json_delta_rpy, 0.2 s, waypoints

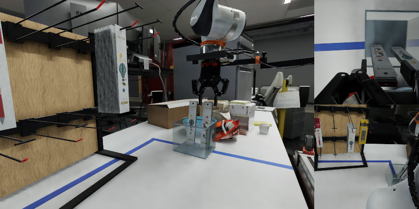R 361 -223 182, 1 19 -98, 100 -6 0, 53. Camera 191 398 267, 54 -83 -13, -84 -54 -2

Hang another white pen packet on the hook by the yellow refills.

{"arm": {"position": {"x": 2.2, "y": -1.1, "z": 1.7}}}
